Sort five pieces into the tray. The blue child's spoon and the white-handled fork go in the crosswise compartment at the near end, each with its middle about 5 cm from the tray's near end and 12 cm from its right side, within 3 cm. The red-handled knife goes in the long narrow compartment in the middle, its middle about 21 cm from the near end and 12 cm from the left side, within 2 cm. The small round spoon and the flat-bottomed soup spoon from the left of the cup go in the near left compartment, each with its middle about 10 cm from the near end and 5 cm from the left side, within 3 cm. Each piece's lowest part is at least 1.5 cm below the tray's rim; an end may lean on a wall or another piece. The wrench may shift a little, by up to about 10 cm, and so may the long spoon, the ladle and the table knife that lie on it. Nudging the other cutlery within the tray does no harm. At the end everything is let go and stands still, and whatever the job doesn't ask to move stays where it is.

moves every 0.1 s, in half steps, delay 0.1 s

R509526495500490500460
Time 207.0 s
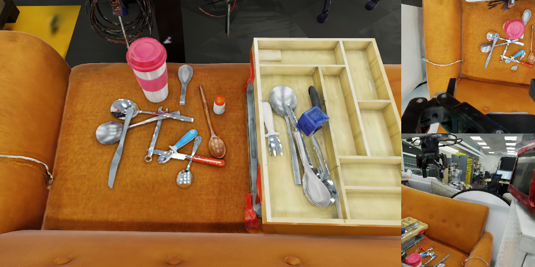C563 R432480353490599499599510510087e466404470

R516552491501480499460
R525576486501470499460
R529592482501464499465
R529594482501464499474
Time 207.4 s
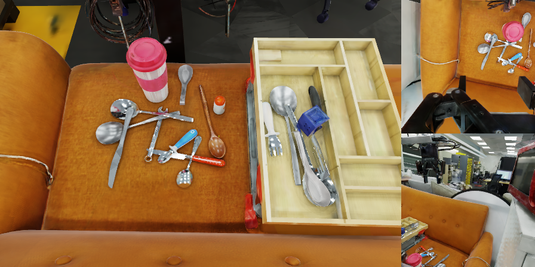C563 R435487352490600500598510519060e466404469

R526594481501462499484
R525592483501462499493
R524592481501462499500
R524592481500460500500
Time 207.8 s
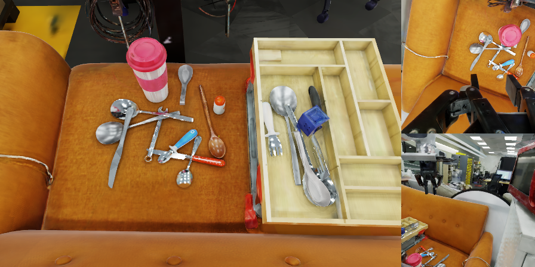C563 R440501349492600500593508536038e464403464

R524592481500460500500
R524592481500460500500
R524592481501462499500
R522592480501462499500
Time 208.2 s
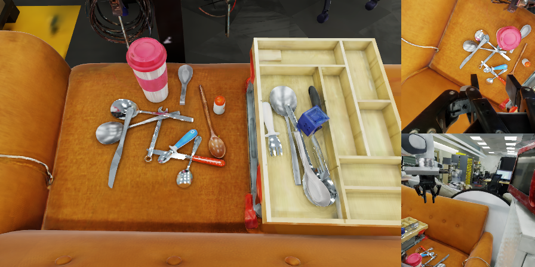C563 R445515347493600499585507553038e463401457

R522592480501462499500
R524594478501460499500
R524596478501460499500
R526594479501462499500
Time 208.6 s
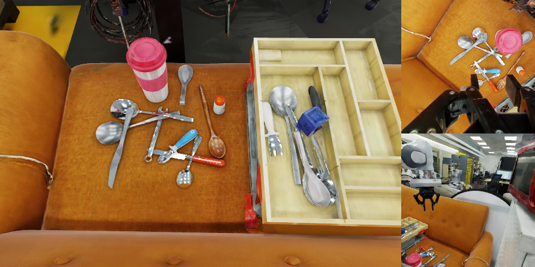C563 R449528345493600499573506568039e463400446

R526596479502464496500
R528596477502464496500
R527596476502464496500
R525596477501464499500
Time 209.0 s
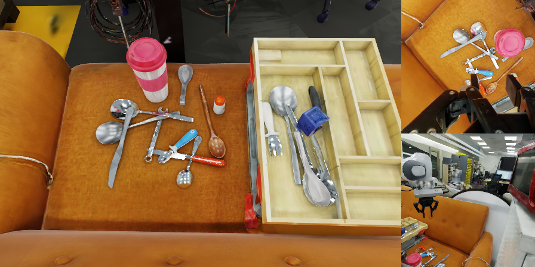C563 R454542343495600499559504581039e465400432

R524596476501462499500
R522596474501462499500
R524596470501462499500
R524596467501462499500
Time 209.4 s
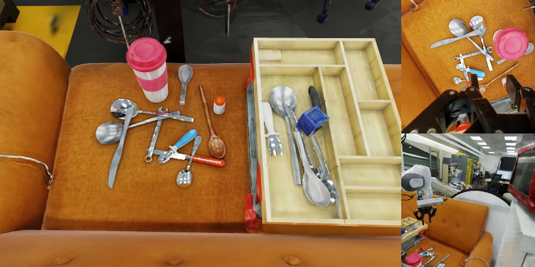C563 R458556342497600499543502590039e470404416

R524598464501464501500
R521598464501464501500
R521600464501464499500
R521600464501464499500
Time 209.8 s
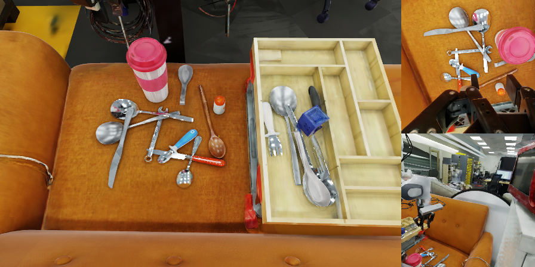C563 R463570339497600500525501597039e475411401

R521600464500464497500
R523600466500464497500
R526600466500464497500
R527600464500464497500
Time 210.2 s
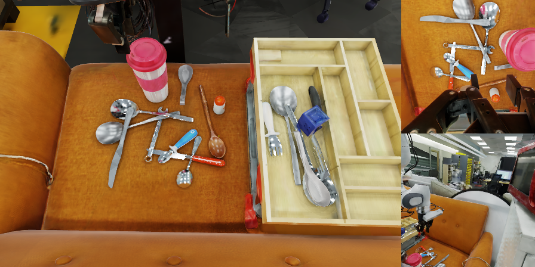C563 R467583337497600501507499600039e475420388

R527602464500462497500
R526602463500462497500
R526602463500462497500
R526602463500462497500
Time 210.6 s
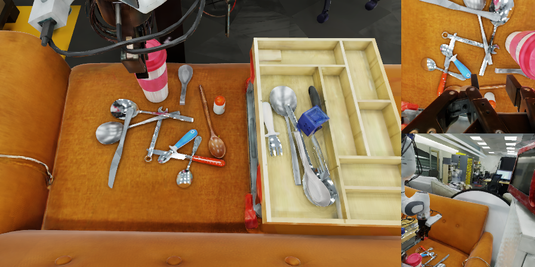C563 R472597335498600502489497599039e476431378

R527602464499462496500
R530604465500462494500
R528604466500462494500
R527604464499462496500
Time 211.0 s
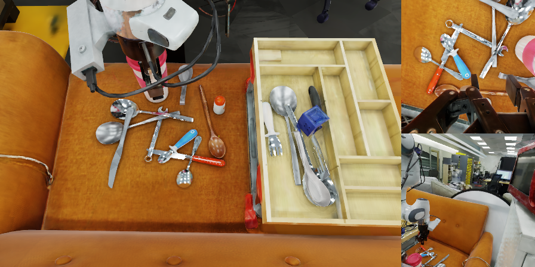C563 R476611332498600504471496596039e476444370

R529604463499462496500
R530604465499462496500
R531604463499462496500
R530602465500462497500
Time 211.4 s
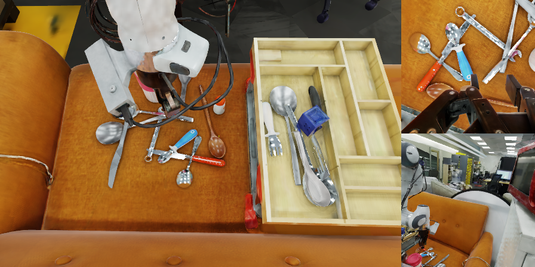C563 R480624330499600505454495589039e477457364

R527594467500466497500
R523584471499470499500
R521570475500474497500
R517554480500480500500
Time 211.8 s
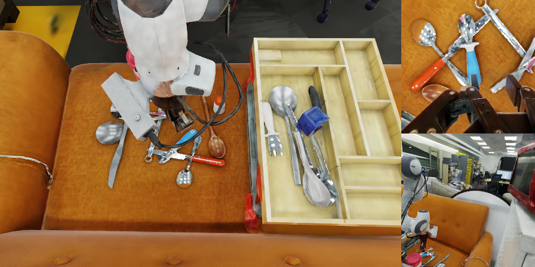C563 R484637327500600505441496580039e477469362

R511544482500484500500
R508536485500486500500
R505530487503488500500
R502528490503488500500
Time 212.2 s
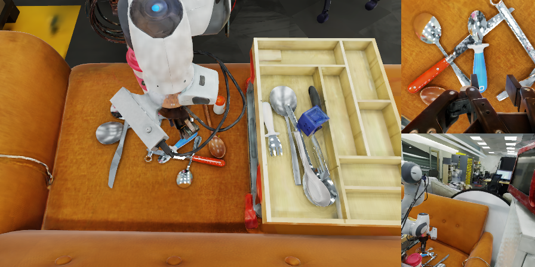C563 R486643326500600504435497576039e478475361

R502526490503490500500
R502526493501490499500
R502526493501490499500
R502520496501492499500
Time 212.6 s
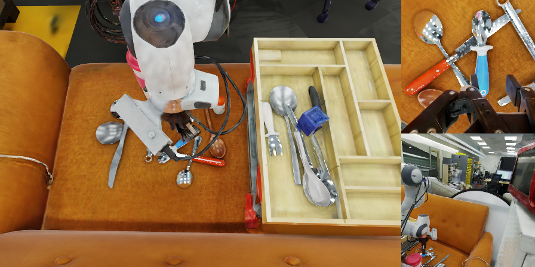C563 R486646326500600505433496574039e478479361

R500514494
R500508494
R500504492
R500504494
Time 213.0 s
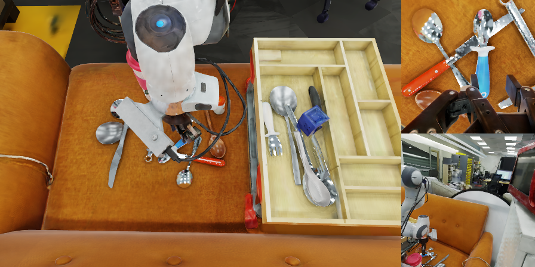C563 R486648326500600505431496573039e478480361

R499504496
hold
hold
hold
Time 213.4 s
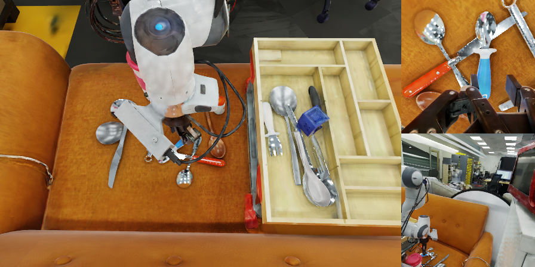C563 R486648325500600505430496572039e477481361

hold
hold
hold
hold
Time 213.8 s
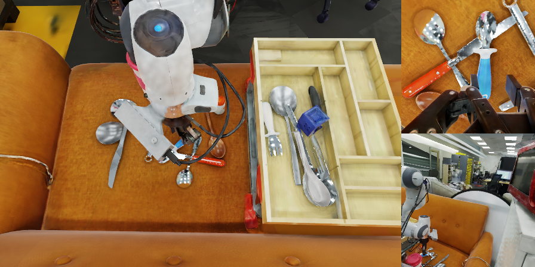C563 R486648325500600505430496572039e477481361

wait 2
R504516502
R506534503
R507542499
R507546496
R505540493
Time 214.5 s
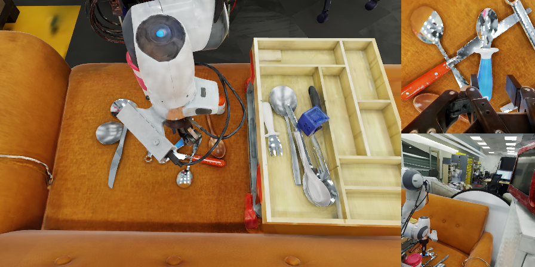C563 R487651326501600506430496572039e477484361

R505530490
R503522492
R503516492
R503514494
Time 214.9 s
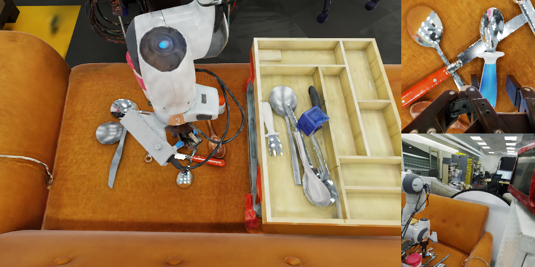C563 R487656325501600506430496572039e477488361

R502512496
R503510497
R503508497
R503504497500500503461
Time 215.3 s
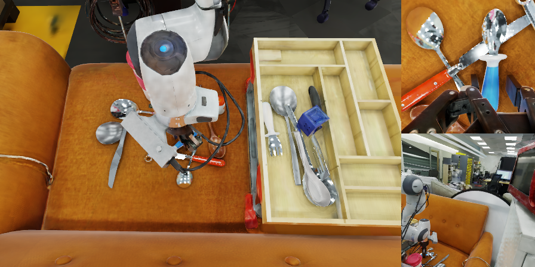C563 R487657325501600506430496572039e477490361

R503504497500500503461
R501502499500500503464
R501502499500500503474
R500502500499500501479
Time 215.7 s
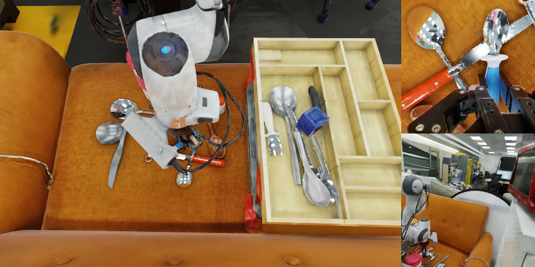C563 R488657324500600506430496571021e477490361

R499502499499500501479
R496502498499502501479
R496502498
R496502498
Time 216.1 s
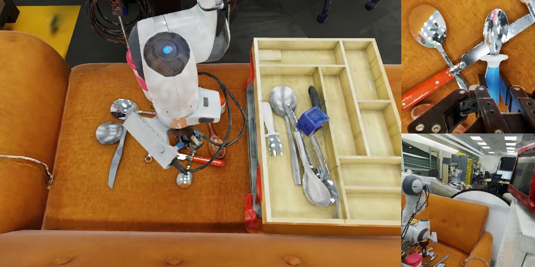C563 R488657324500600506430496571021e477490361

R496502498
R496502498
R497482500
R500460500
R518420508499506501490
R533382519499510501490
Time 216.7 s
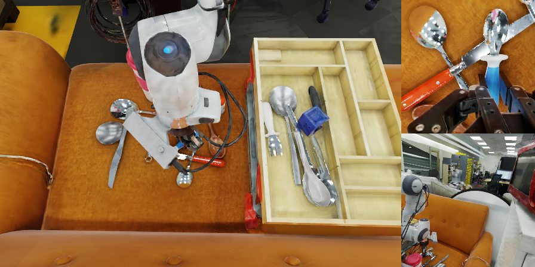C563 R488657324500600505431496572021e478489361

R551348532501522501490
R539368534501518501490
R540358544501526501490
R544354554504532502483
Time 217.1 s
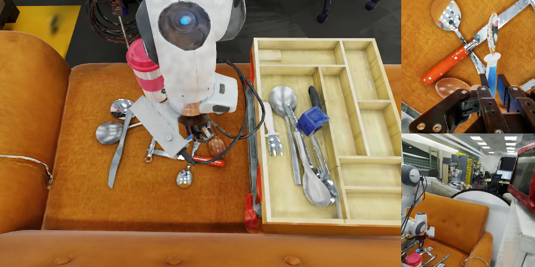C563 R496643324500600505436496577013e483476362

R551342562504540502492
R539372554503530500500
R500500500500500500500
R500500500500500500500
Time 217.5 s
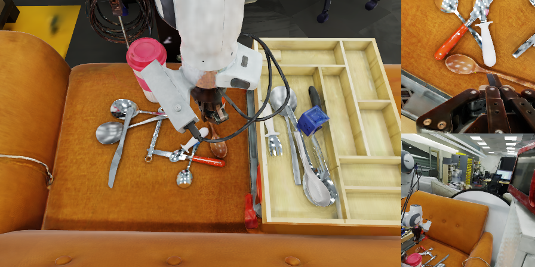C563 R503628327500600504448496585000e489462365

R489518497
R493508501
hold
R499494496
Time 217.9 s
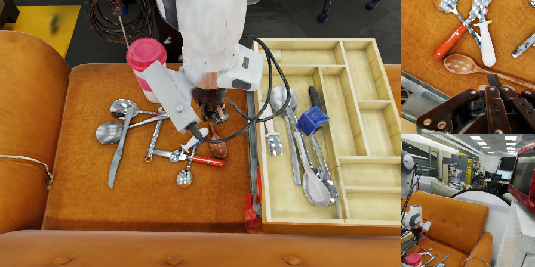C563 R503630327499600505448495585000e489463365

R497494497
R499494499
R497494500
R497494500
R500494500
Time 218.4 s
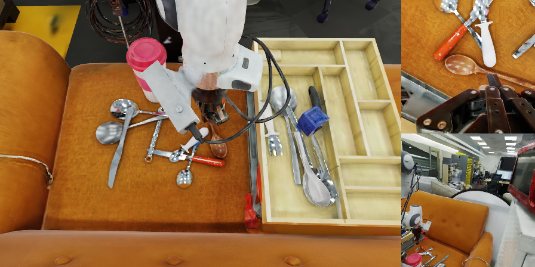C563 R503630327499600505448495585000e489463365

R501494501
R504494502
R504494502
R503494503
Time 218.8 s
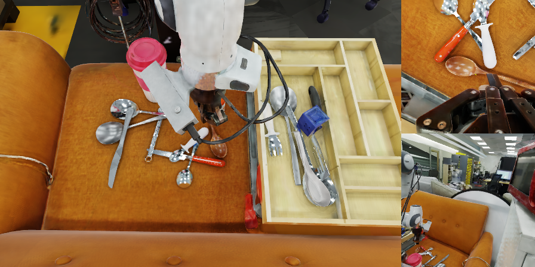C563 R502630327499600504448496585000e489463364

R501494504
R501496504
R500496506
R500496506
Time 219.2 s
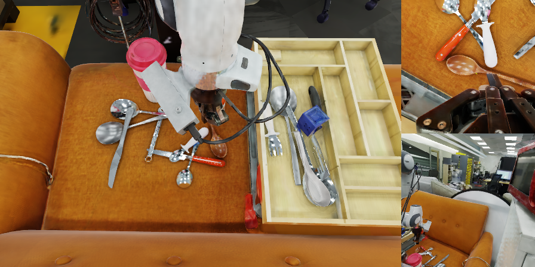C563 R503629327500600504448496585000e489463364

R498498504
hold
hold
hold
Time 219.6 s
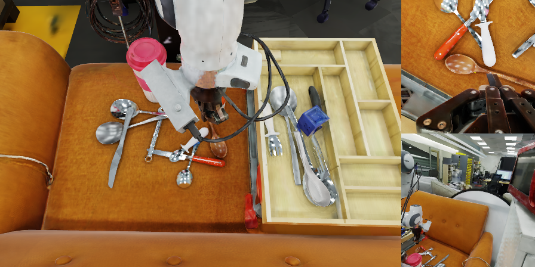C563 R503629327500600504448496585000e488462365

hold
R488520492500492500539
R474540489500484500539
R465558486501478499536
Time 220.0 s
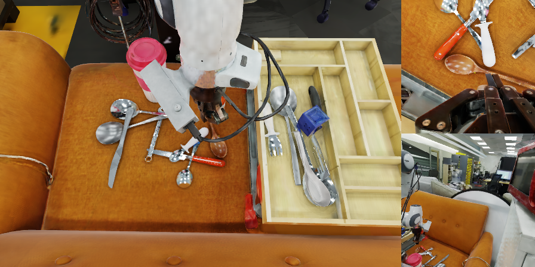C563 R502629327500600505446496584007e488463364

R464570481500478497527
R470576479499478499518
R480572478499482499510
R490564480499484499500
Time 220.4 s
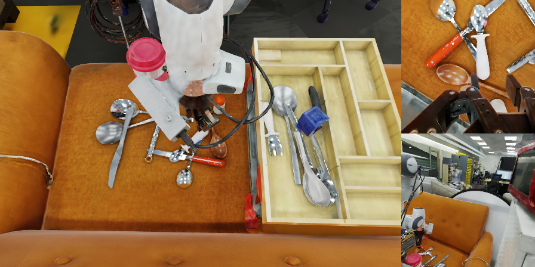C563 R496634327500600506439496579039e484467363

R497556481499486499500
R501550483499488499500
R501546486497490500500
R501546486499492501500
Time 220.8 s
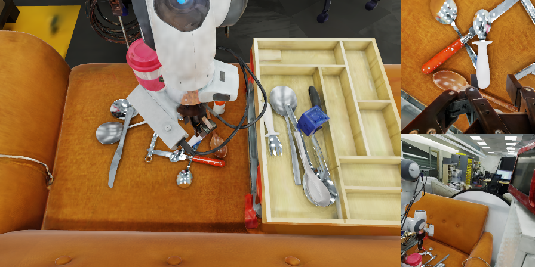C563 R495639326501600506434496575039e482472362

R501546489499492501500
R501544489499492501500
R499540490499492501500
R499534490
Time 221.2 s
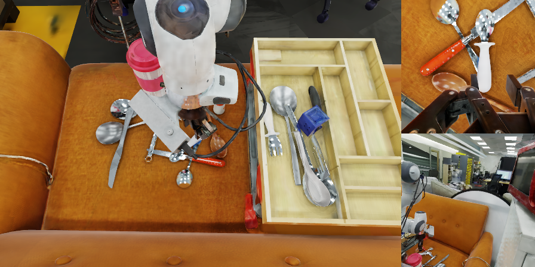C563 R495642326501600505433496574039e481475361

R498528489
R498526489
R498524489
R496522493
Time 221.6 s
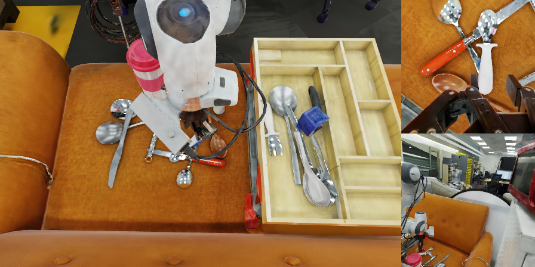C563 R495643325501600505431497573039e481476361

R496518496
R496512498
R496504498
hold
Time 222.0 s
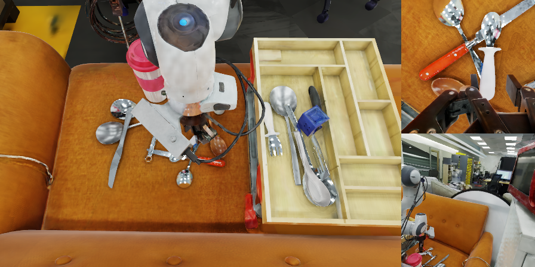C563 R495646324501600505430497572039e481479361

R500494500
R500494503
R500494503
R500494503
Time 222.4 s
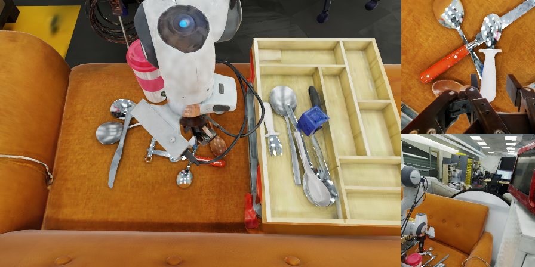C563 R495646324500600504431497572039e481480361

R500494503
R500494503
R500494503
R500494503
R500494503
R498494504
R498496504
R498496504
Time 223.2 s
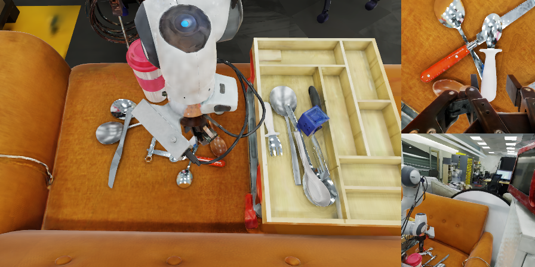C563 R495646324500600504431497572039e481480361

R498498504
R498498504
hold
hold
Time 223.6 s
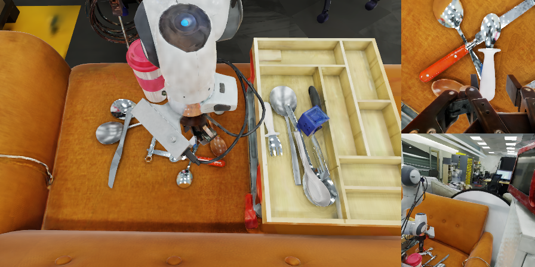C563 R495646324500600505431496572039e481479361

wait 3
R500522506
R499542514
R499554511
R501562504
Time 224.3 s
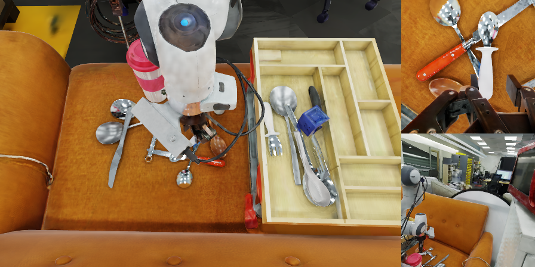C563 R494647326500600506431495572039e481480361

R503558492
R505554482
R505546479
R505542479
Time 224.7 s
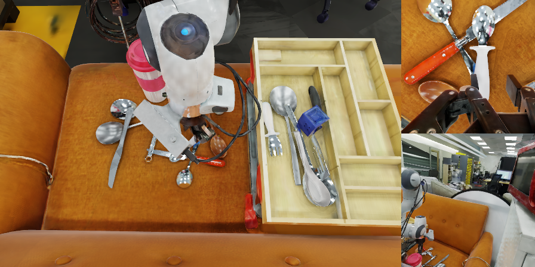C563 R494651328499600507431495572039e481484361

R505538482
R505536485
R505534485
R505530485
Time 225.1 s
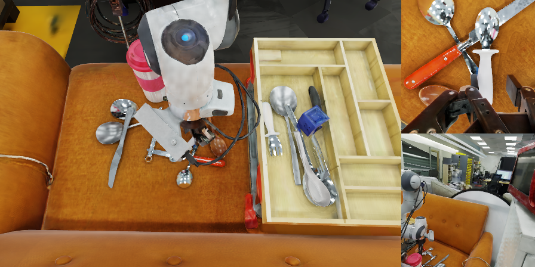C563 R494653327499600506431495572039e481486361

R505528487499498499461
R505526487499498499461
R505524490499498499464
R505522490499500499474
